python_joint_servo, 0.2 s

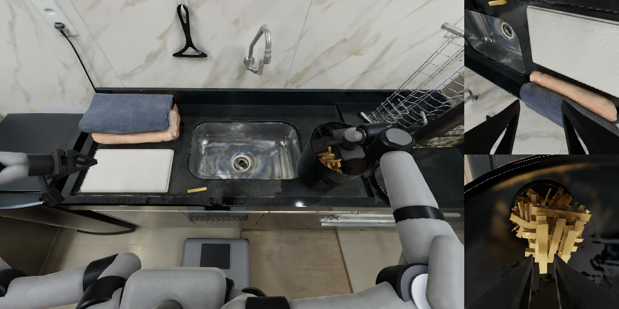R joints -88 78 -75 -79 0 -15 -80, 445 -474 190, 8 -10 -99, 99 11 7, 25. L joints 52 97 93 -94 50 -86 -99, 377 341 236, 43 -46 -78, 0 86 -51, 49. Torso joints 590. Base. Camera 132 -109 749, 48 0 -87, 1 -100 0
right.servo_j([-1.541, 1.369, -1.310, -1.377, 0.008, -0.256, -1.388])
right.gripper.move(0.025)
left.servo_j([0.902, 1.690, 1.631, -1.638, 0.879, -1.502, -1.725])
left.gripper.move(0.049)
torso.move(0.590)
base.move(0.000, 0.000, 0.000)

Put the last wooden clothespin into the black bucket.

right.servo_j([-1.541, 1.369, -1.310, -1.378, 0.008, -0.260, -1.386])
right.gripper.move(0.026)
left.gripper.move(0.050)
